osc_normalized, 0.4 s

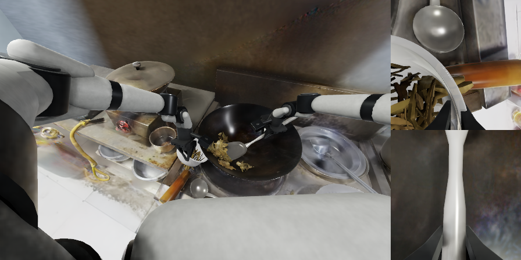R 515 -273 141, 2 13 -99, 95 30 6, 15. L 385 92 175, -44 -3 -90, -76 54 35, 7. Base. Camera 65 55 678, 68 0 -73, -3 -100 -3

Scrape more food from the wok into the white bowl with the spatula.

[0.009, 0.010, 0.012, 0.005, -0.002, 0.004, 1.00, -0.002, -0.002, 0.000, 0.000, 0.000, 0.000, 1.00, 0.000, 0.000, 0.000]
